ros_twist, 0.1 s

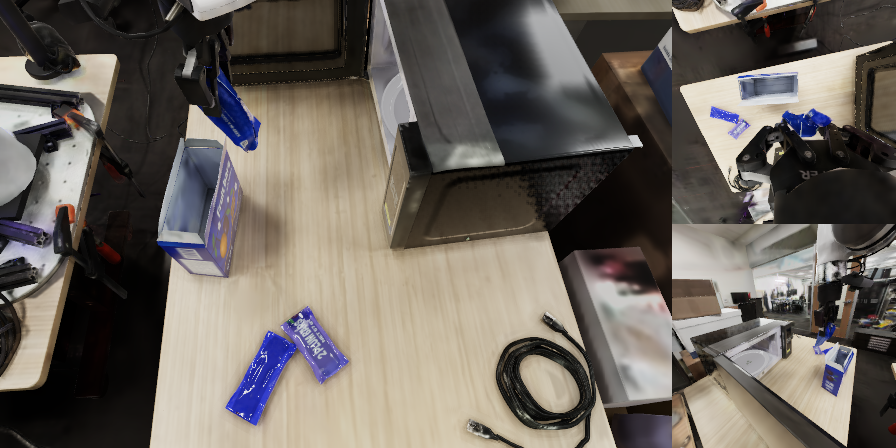R 423 -27 278, -7 0 -100, 18 98 -2, 53. Camera 555 -446 705, 3 45 -89, 100 -6 0

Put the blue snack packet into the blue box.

twist: {linear: {x: -0.081, y: -0.104, z: 0.035}, angular: {x: 0.03, y: 0.37, z: 0.05}}
gripper: {position: 0.053}
